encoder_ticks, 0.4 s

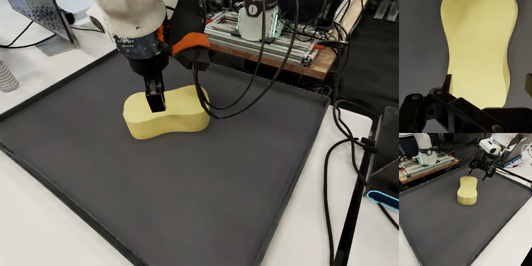R joints 0 33 10 -93 -20 105 67, 592 31 139, -31 -27 -91, 67 61 -41, 89. Camera 883 367 452, -54 -43 -73, -57 82 -6
2045,2426,2167,985,1815,3241,2812,89

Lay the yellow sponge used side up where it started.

done
